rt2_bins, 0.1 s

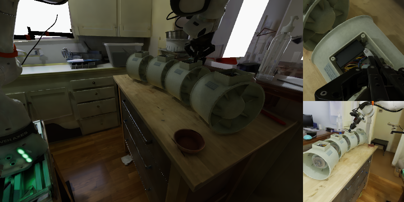R 714 -269 233, 48 38 -79, 60 -80 -2, 5. Camera 141 -597 321, 60 66 -45, 75 -66 3

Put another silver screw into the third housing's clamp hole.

0 128 128 128 127 129 129 254
